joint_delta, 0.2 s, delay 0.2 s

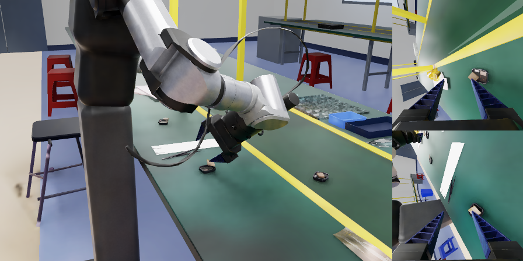R joints -16 -57 29 -92 -106 78 -113, 203 -173 65, -23 74 -63, 39 -52 -76, 70. L joints 0 33 -22 -115 -26 91 81, 325 421 64, 44 64 -63, -18 -62 -76, 69. Camera -184 -1137 501, 33 88 -34, 94 -35 0

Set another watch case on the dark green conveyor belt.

R533459510340609423518501 L520517627462674465561501
